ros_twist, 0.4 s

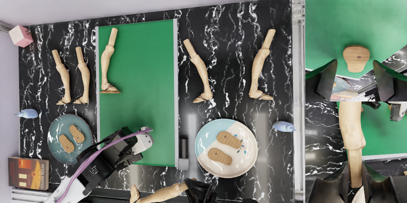R 178 -182 110, 32 92 -22, 88 -20 43, 21. L 275 58 61, -1 0 -100, -88 -48 1, 66. Camera 453 -198 705, -1 20 -98, -1 -98 -20

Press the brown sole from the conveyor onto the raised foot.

right_twist: {linear: {x: 0.000, y: 0.000, z: 0.000}, angular: {x: 0.00, y: 0.00, z: 0.00}}
right_gripper: {position: 0.000}
left_twist: {linear: {x: -0.003, y: 0.000, z: -0.002}, angular: {x: 0.00, y: 0.00, z: 0.00}}
left_gripper: {position: 0.066}
